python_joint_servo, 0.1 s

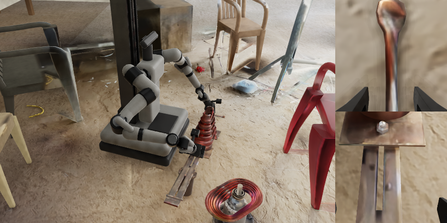R joints 27 72 26 -126 17 4 -78, 399 -254 251, 1 64 -77, 100 -1 1, 88. L joints -10 61 -48 -63 69 2 -6, 374 486 22, 50 5 -86, 8 -100 0, 39. Torso joints 15. Base. Camera 673 -1472 1372, -27 78 -56, 94 33 0
right.servo_j([0.471, 1.258, 0.454, -2.194, 0.299, 0.076, -1.365])
right.gripper.move(0.088)
left.servo_j([-0.180, 1.072, -0.833, -1.106, 1.203, 0.033, -0.106])
left.gripper.move(0.039)
torso.move(0.015)
base.move(0.000, 0.000, 0.000)

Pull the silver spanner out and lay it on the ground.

right.gripper.move(0.090)
left.servo_j([-0.180, 1.083, -0.837, -1.122, 1.208, 0.033, -0.105])
left.gripper.move(0.040)
